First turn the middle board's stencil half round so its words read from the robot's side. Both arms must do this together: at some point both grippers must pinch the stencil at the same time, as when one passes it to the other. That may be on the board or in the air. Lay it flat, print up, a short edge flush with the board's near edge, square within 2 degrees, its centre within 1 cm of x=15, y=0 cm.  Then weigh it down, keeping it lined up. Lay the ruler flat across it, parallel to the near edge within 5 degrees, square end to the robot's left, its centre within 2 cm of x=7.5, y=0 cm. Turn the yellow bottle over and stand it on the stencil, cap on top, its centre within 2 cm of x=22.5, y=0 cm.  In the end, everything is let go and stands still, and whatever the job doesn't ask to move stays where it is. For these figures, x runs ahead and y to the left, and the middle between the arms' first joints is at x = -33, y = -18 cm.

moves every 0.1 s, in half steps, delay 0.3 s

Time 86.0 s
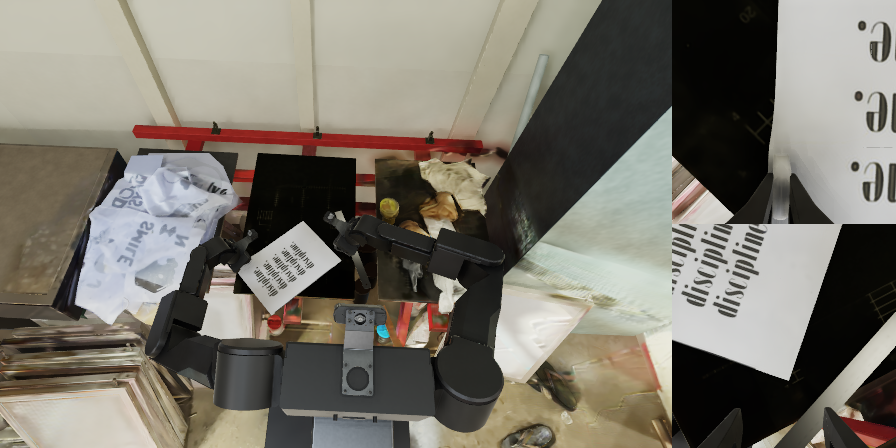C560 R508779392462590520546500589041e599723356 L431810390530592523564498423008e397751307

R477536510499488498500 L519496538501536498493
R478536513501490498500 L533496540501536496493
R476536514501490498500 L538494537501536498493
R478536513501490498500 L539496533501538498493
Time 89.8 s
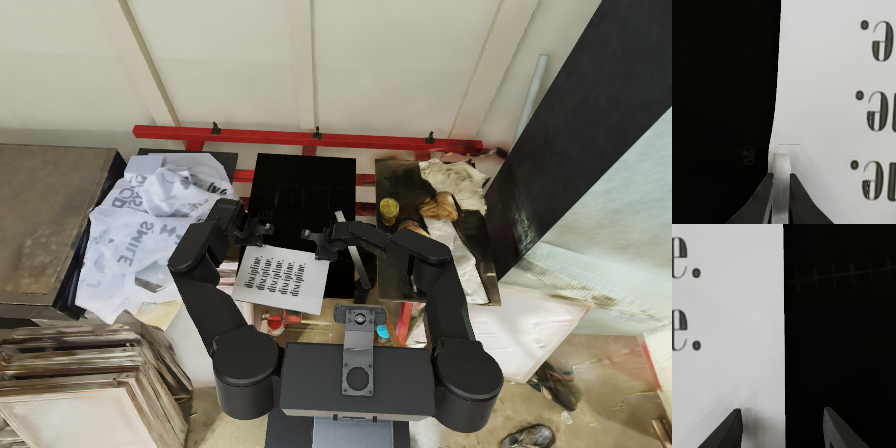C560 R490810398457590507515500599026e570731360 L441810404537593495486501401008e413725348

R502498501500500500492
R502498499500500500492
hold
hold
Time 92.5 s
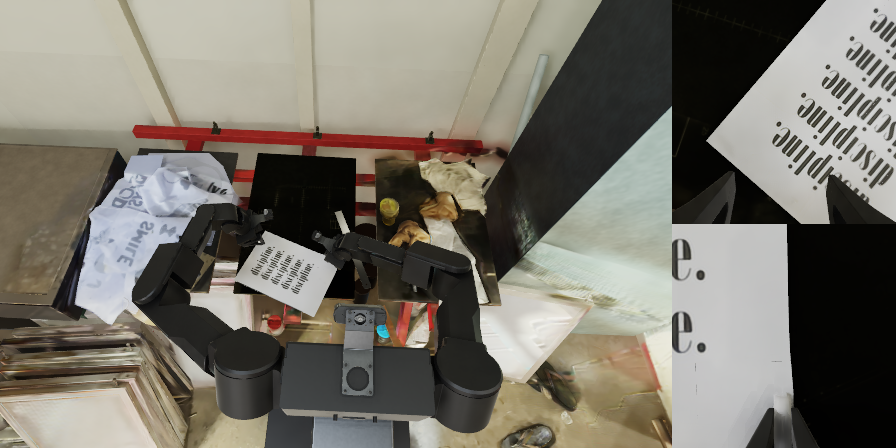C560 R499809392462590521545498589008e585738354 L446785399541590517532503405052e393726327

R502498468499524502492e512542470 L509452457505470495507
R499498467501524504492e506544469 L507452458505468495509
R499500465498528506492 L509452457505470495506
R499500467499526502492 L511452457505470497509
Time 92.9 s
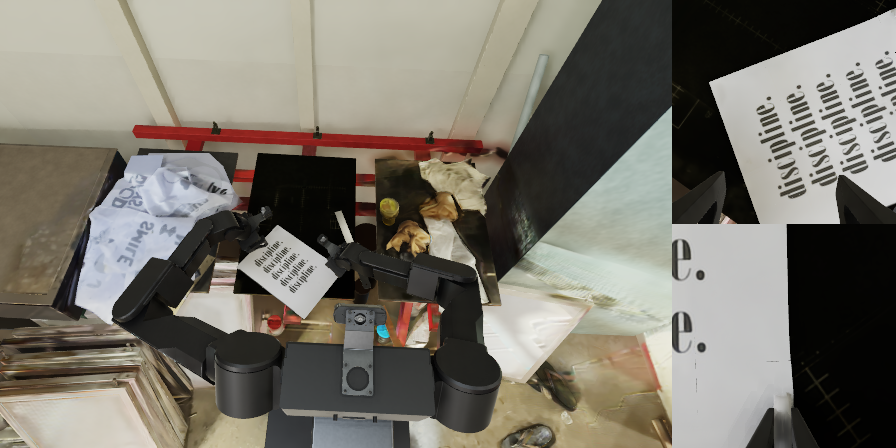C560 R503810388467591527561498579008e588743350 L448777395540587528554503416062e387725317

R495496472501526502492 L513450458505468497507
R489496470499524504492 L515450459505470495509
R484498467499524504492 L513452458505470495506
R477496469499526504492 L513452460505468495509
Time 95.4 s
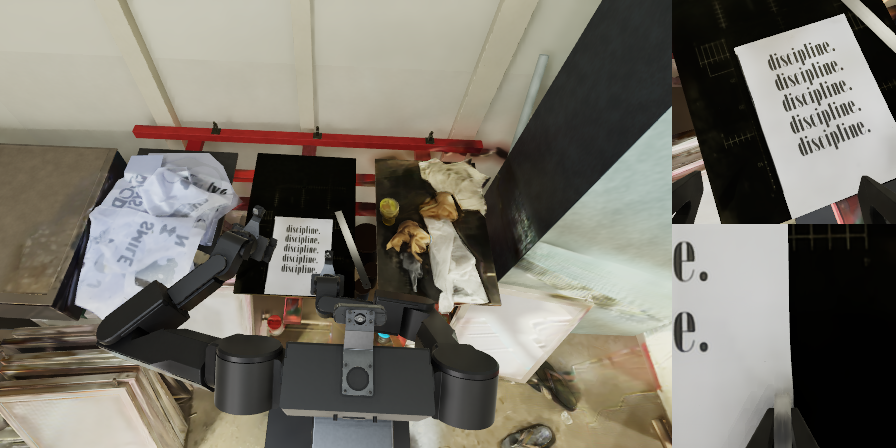C560 R500809371501590543600500497008e564764337 L452757381522582553592501460084e382725306

hold
hold
hold
hold
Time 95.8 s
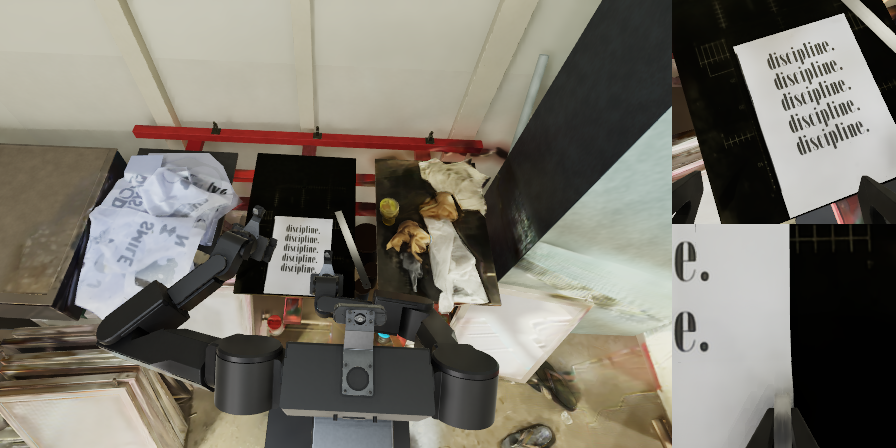C560 R499809371501590544600500497008e564764337 L452757381522582553592501460084e382725306

R496500499
R494500500
R491500502
R491500502500498500492
R496500501
Re498508491
Re500508492
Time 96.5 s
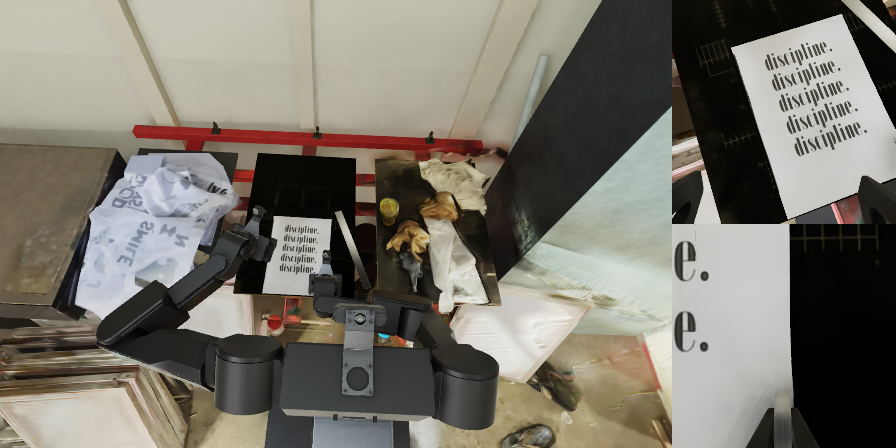C560 R498809371501590544600500497008e563765336 L452757381522582553592501460084e382725306

R501504498
hold
hold
R499498502500500500522
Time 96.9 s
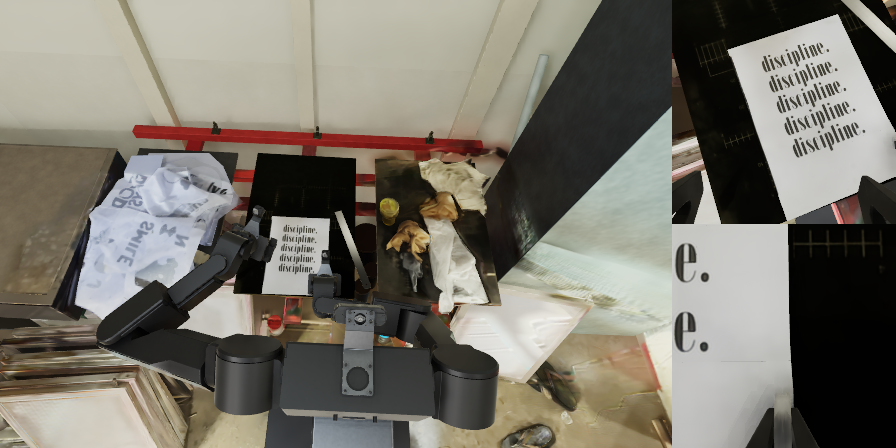C560 R498809371501590544600500498008e562766335 L452757381522582553592501460084e382725306

R501500502500500500522
R499500502500500500517
hold
hold
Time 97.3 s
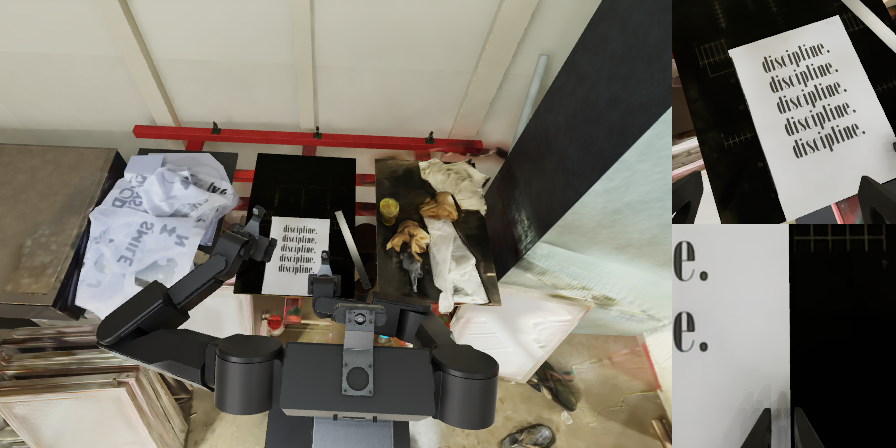C560 R498810371501590544600500498027e562766335 L452757381522582553592501460084e382725306

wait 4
R503476505
R504452507
R515450545511488499506
R525468569512482501506
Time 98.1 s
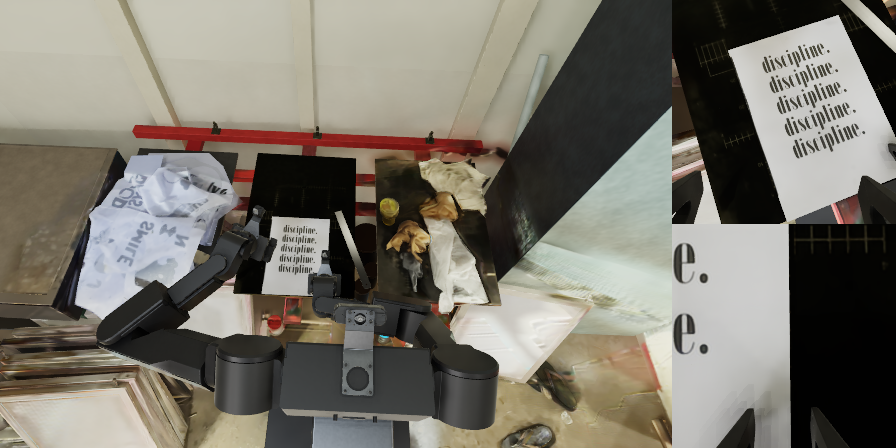C560 R498810370502592540600500496029e563764337 L452757381522582553592501460084e382725306

R548500560499490502500
R554506560500492500506
R548502560502490501505
R547500564502490499500
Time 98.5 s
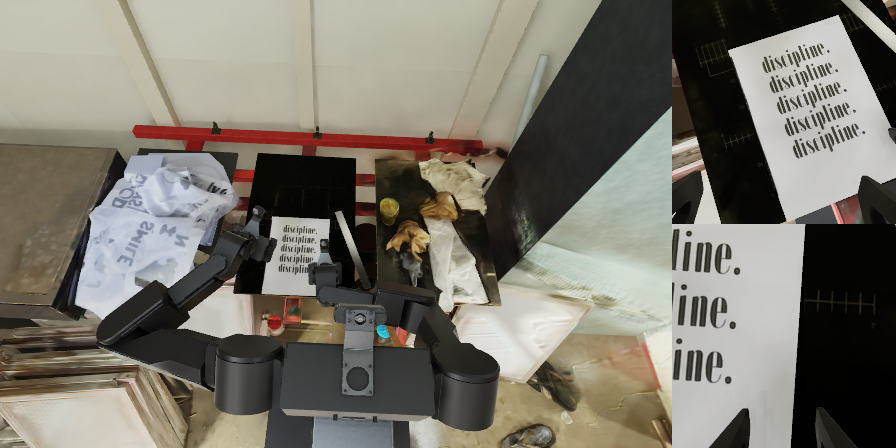C560 R500802381496589546600500508034e567760341 L452757381522582553592501460084e382725306

R554502568503492497505
R554496577505490497505
R554494577502492499500
R555498575502492499506
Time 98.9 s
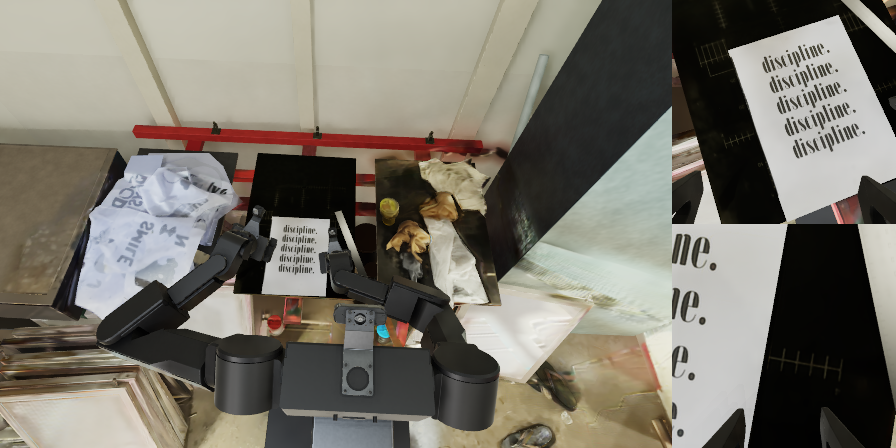C560 R505803391490588546598501519040e576759341 L452757381522582553592501460084e382725306

R552498570503492497506
R551500559503496497500
R541500548502498499500e518490503
R533512532e511500497
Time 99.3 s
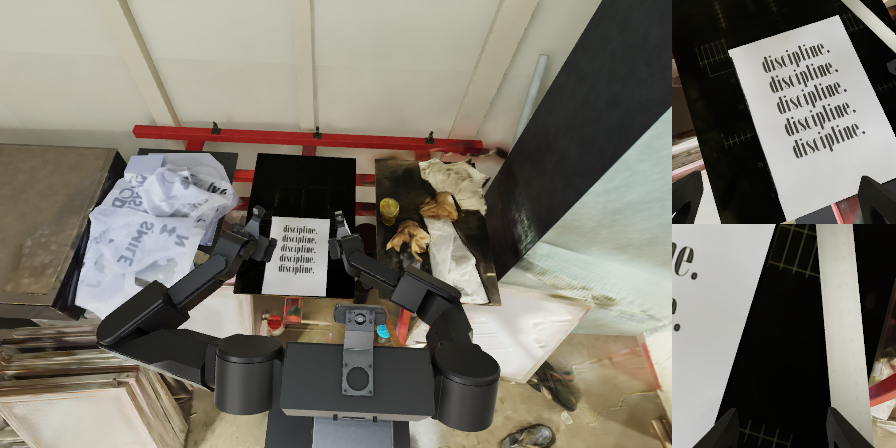C560 R511802404485587546596501529048e582756343 L452757381522582553592501460084e382725306

R525522521501502498500
R519526513
R516522510499500498500
R515518506
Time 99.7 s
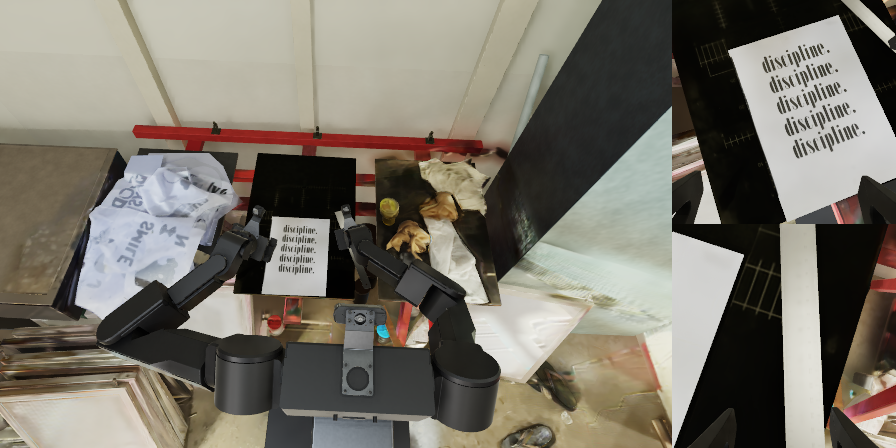C560 R516803412484586548595501531048e584754344 L452757381522582553592501460084e382725306

R514518504
R508518500
R509522498
R505520495
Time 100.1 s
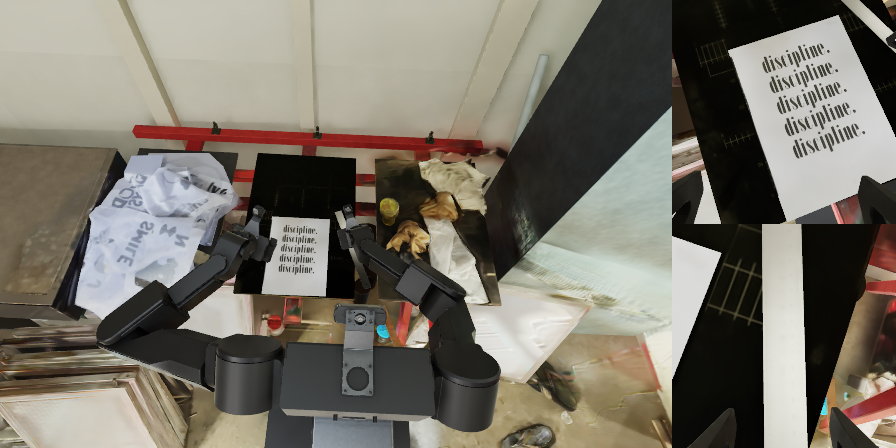C560 R518806414485586548595499532048e584754344 L452757381522582553592501460084e382725306

R504516493
R500510492
R498506493
R498506493
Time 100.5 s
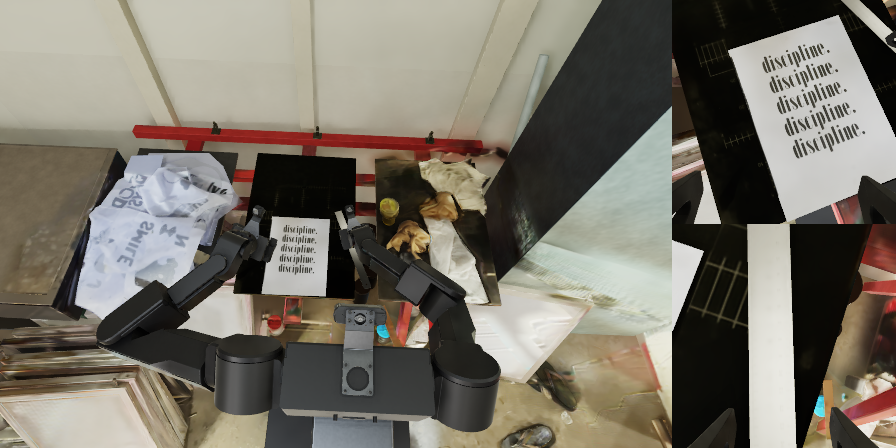C560 R519808414486587548595499531048e584754344 L452757381522582553592501460084e382725306

R500506494
R499504496
hold
hold
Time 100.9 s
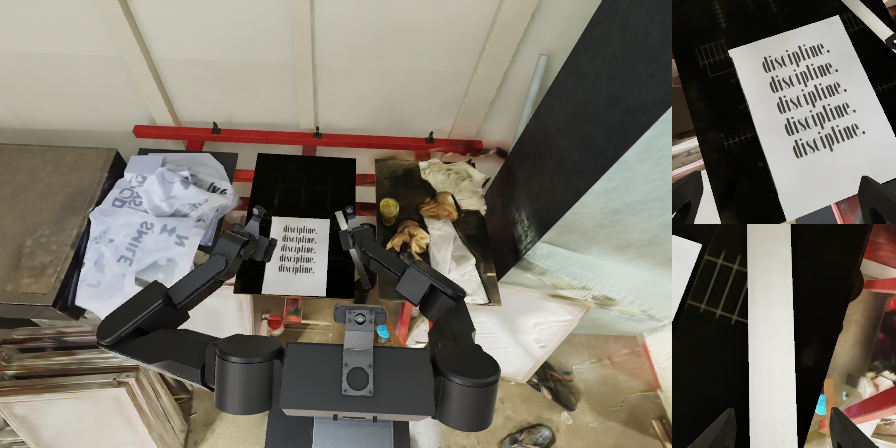C560 R519809414485587547595499531048e584754343 L452757381522582553592501460084e382725306

hold
R495498503
R492500506
R489500510502498501493
R489500511502498501493
R497504510
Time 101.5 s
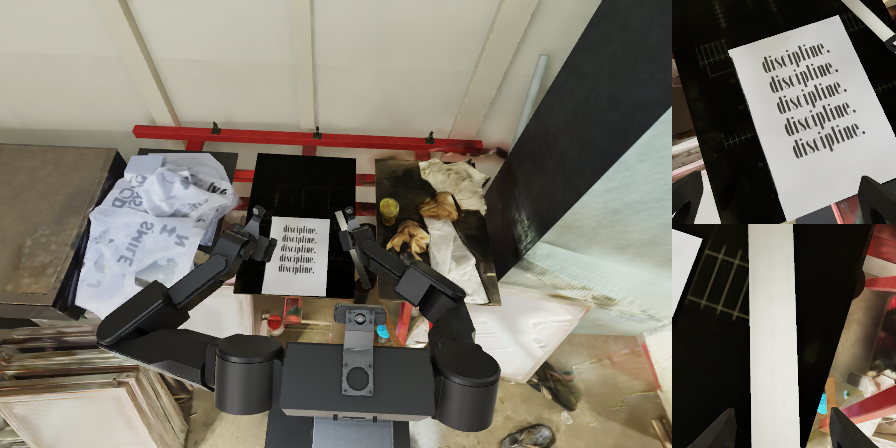C560 R518809413485587547595500531048e583755343 L452757381522582553592501460084e382725306

R500508506
R503510505
R503510505
R501506502
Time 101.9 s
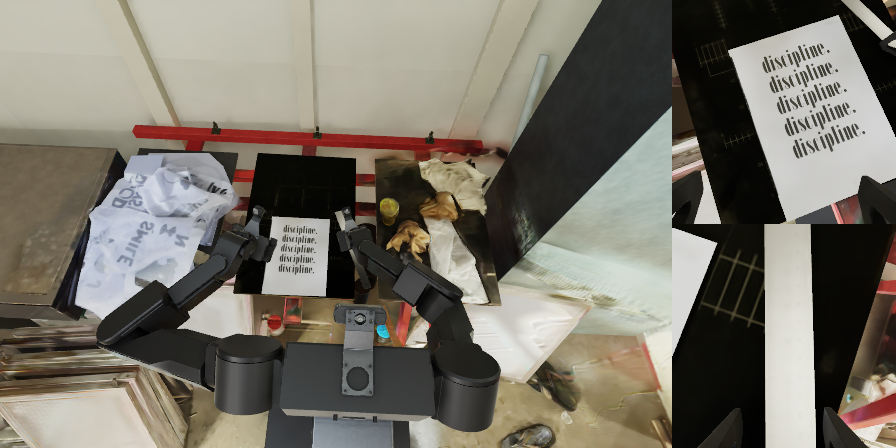C560 R517810414484587548595500532041e582755344 L452757381522582553592501460084e382725306

R502506501
R502506501
R502506501
R502506501
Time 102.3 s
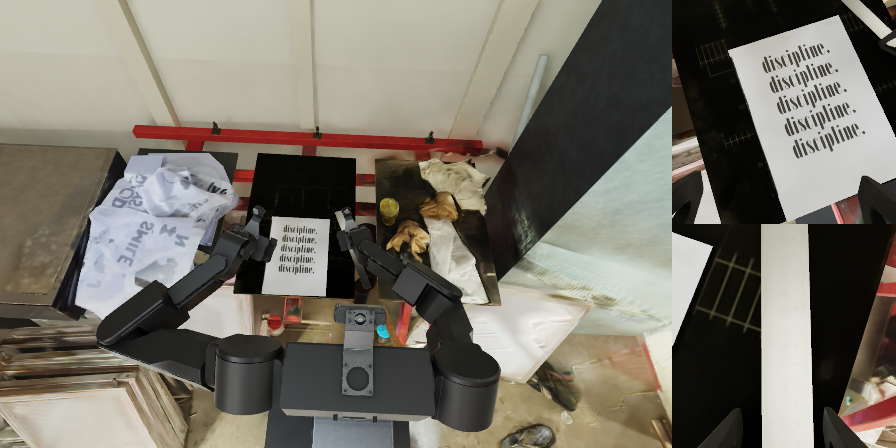C560 R516811415484586548595500532041e582755344 L452757381522582553592501460084e382725306

R502506501
R502506501
R504504501
R504504501
R504504501
R504502501
R504504501
R504504501
R504504501
R504506499
R504506499
R504506499
R504506499499502498468
R504506499499502498468
R501506498498498499482
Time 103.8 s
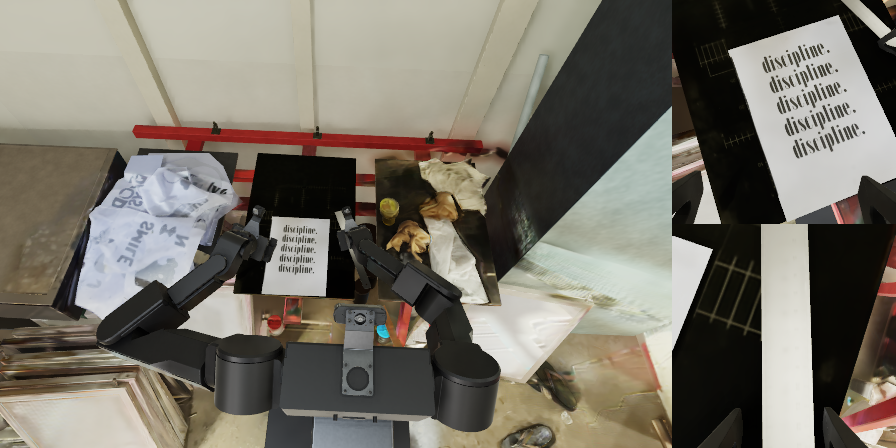C560 R516811415484586548595500532041e581755344 L452757381522582553592501460084e382725306

R501504496499498498485
R505504497499502498485
R505504497499502498485
R503504497
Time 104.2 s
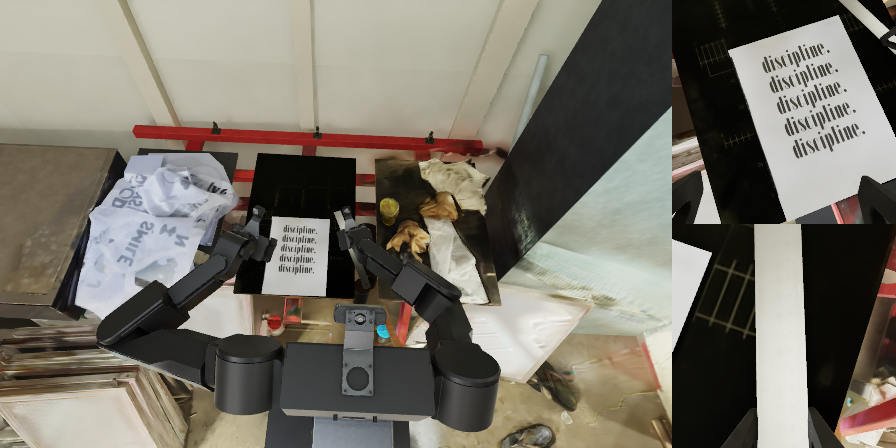C560 R516811416483586548595500532025e581755344 L452757381522582553592501460084e382725306

R502504499
R504480499
R502456499
R475436491503486503490
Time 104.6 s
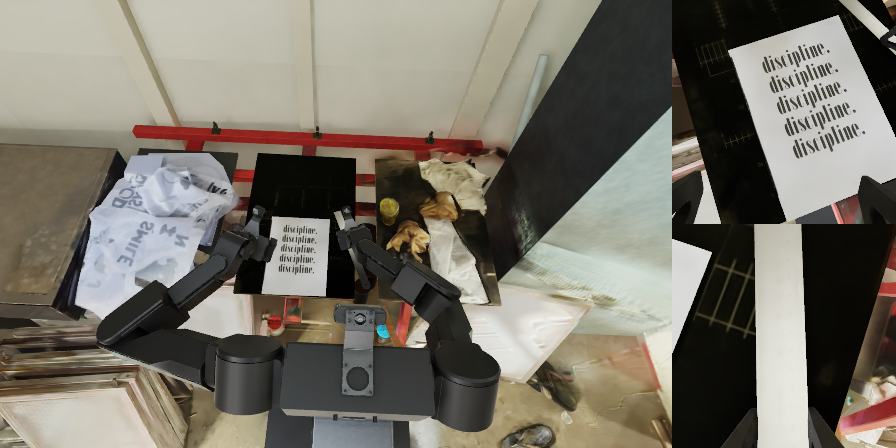C560 R516811416484586548595500532025e581755344 L452757381522582553592501460084e382725306

R459420489507474504490
R445426488511466505490
R431436486511460505490
R432454476507460504490
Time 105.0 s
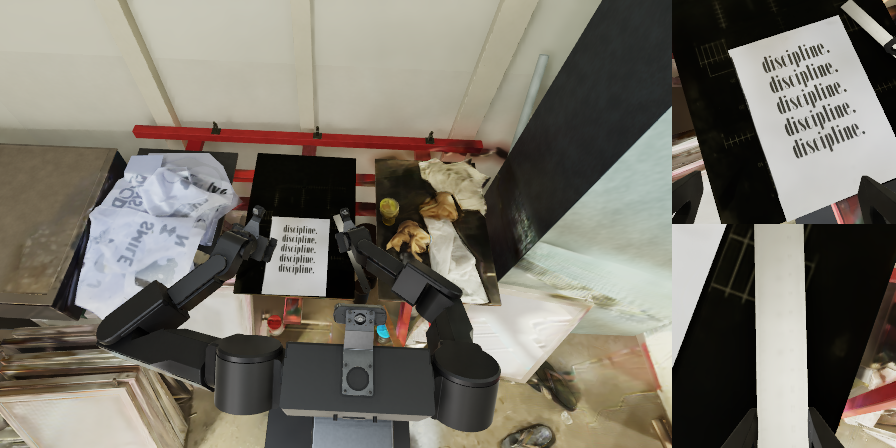C560 R514808410483590541593500538025e582754345 L452757381522582553592501460084e382725306

R431458471505462503490
R429456473507462504490
R424454474507460506490
R417456470504458507490e473488516
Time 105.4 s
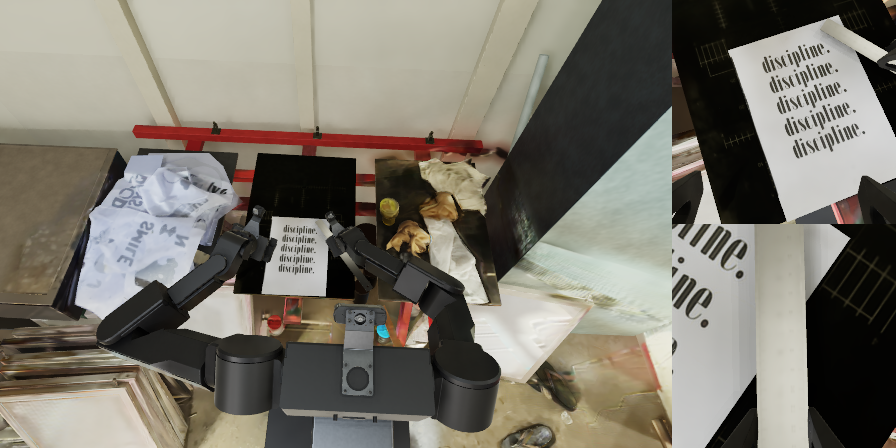C560 R505805404474589537581499559025e582751346 L452757381522582553592501460084e382725306

R419460470507460506490e467488514
R424468474507462506490
R433476478506462502490
R435478481506464502490
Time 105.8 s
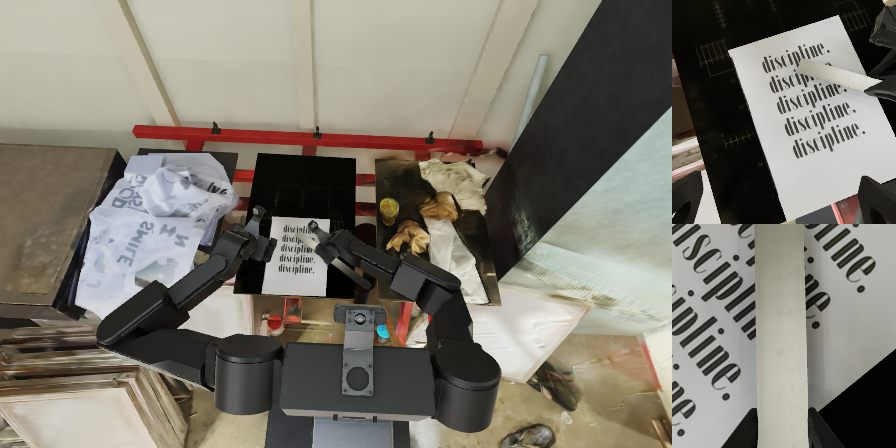C560 R492803396464589527561501579025e579749349 L452757381522582553592501460084e382725306

R428478477505464503490
R429482473503462503490
R433482478503466503490
R456480494503480503490
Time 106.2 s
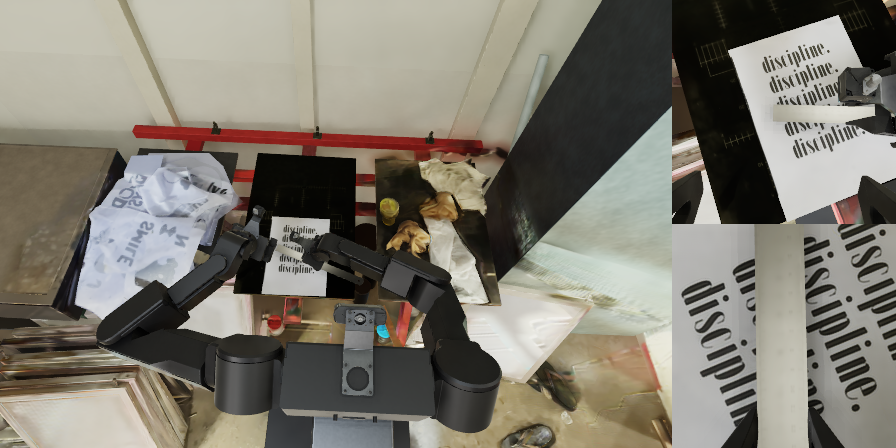C560 R478803387458589515534500594025e571746351 L452757381522582553592501460084e382725306

R463482498503484503490
R466486495503482503490
R460484494503482505490
R462478496503484505490
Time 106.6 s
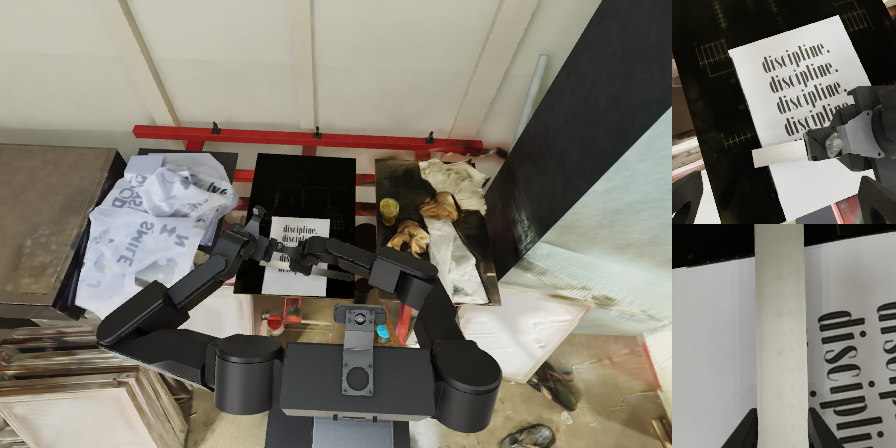C560 R470805381456590506515501599025e562744353 L452757381522582553592501460084e382725306

R472478503503490503490
R481482509505496503490
R485488509505498505490
R488492507505498505490
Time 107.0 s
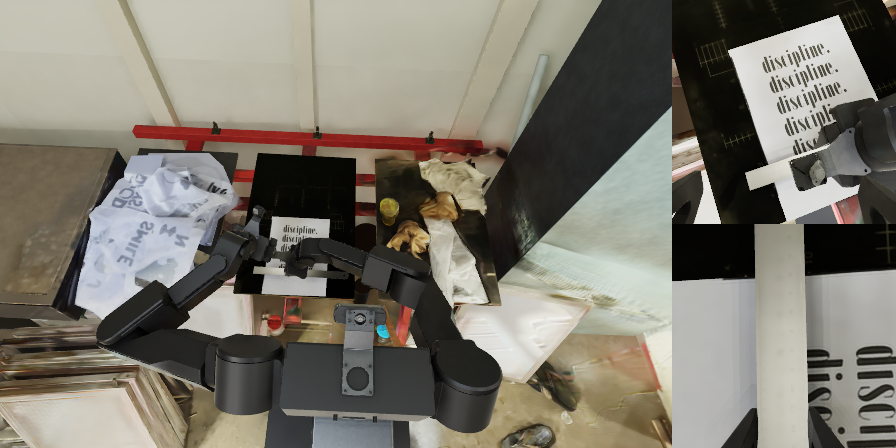C560 R465806378456590501505502600025e558742354 L452757381522582553592501460084e382725306

R486494505
R484494504503496503490
R483492502503496503490
R486488505
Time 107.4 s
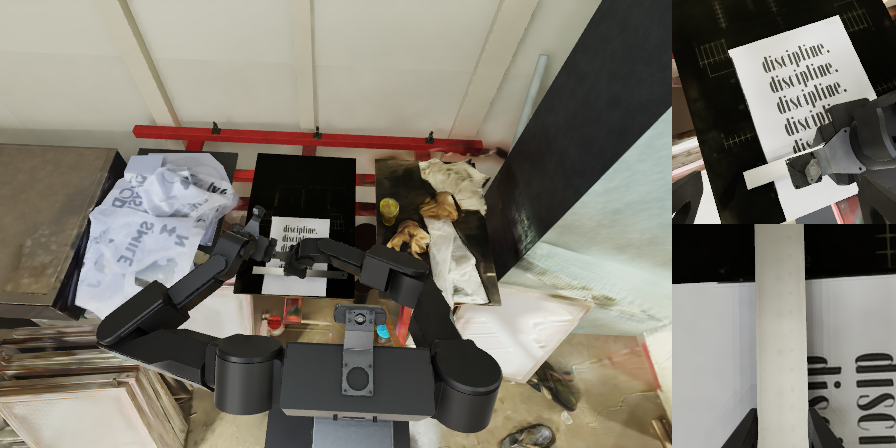C560 R465808379455589501506501600025e556742354 L452757381522582553592501460084e382725306

R489484503503498503490
R489482503503498503490
R487482503505498505490
R487482503505498505490
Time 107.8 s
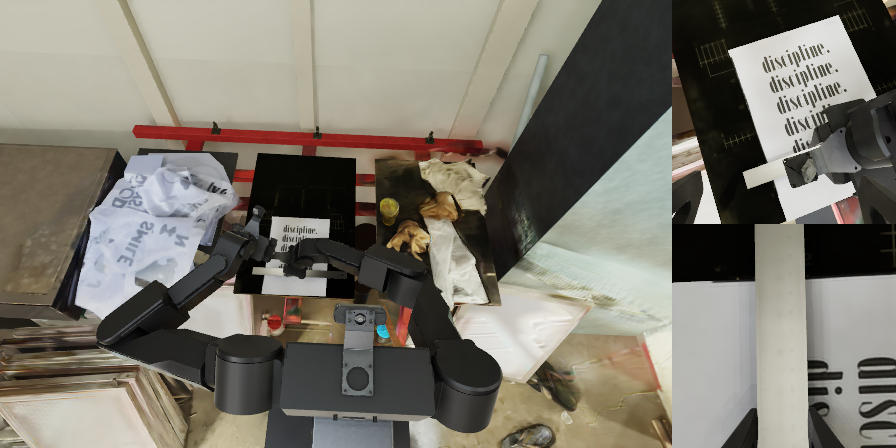C560 R465809379456590501505502600025e555742354 L452757381522582553592501460084e382725306

R489484501
R490486499
R492490498
R494492498
R496494501
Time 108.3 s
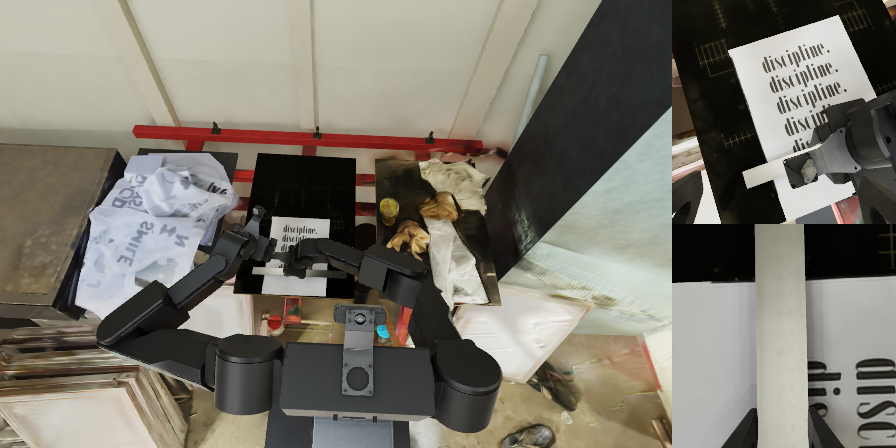C560 R464808379455589501504501600025e555742354 L452757381522582553592501460084e382725306

R498496501
hold
hold
hold
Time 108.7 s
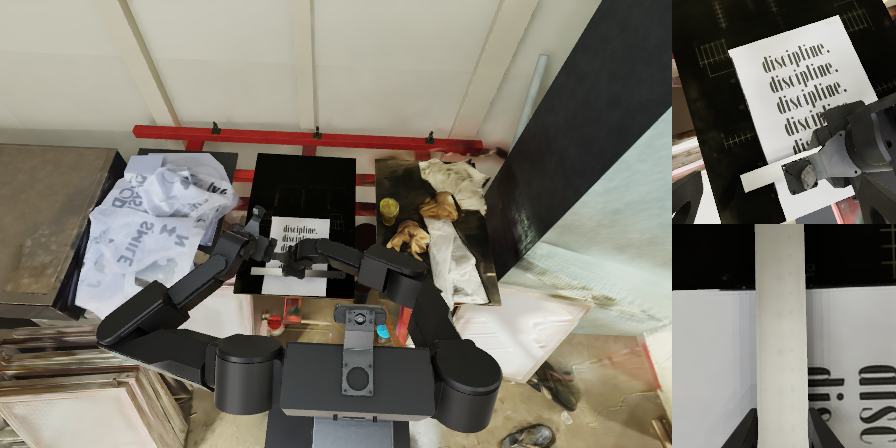C560 R463808379455589501504500600025e555742354 L452757381522582553592501460084e382725306

R499504502
R499510502
R502516501
R506522502
R510520503499500496520
R510514503499500496520
R506512500499500498516
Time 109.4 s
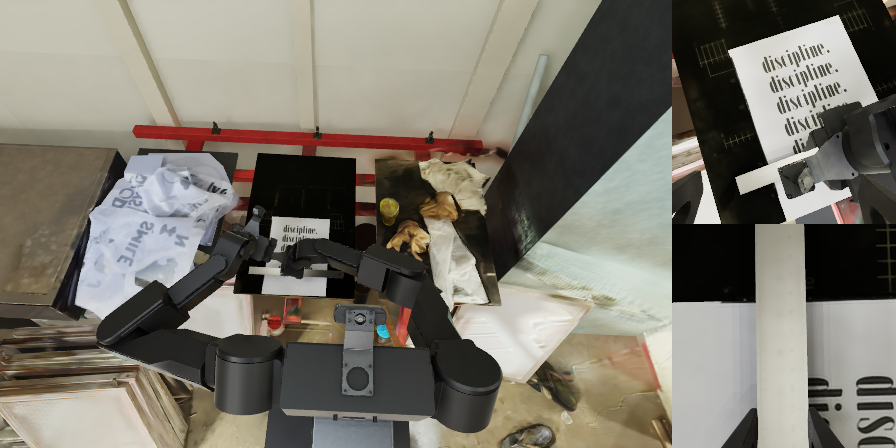C560 R462807379453588502503499600025e555742354 L452757381522582553592501460084e382725306

R506512500
R508512502
R508512502
R506510502
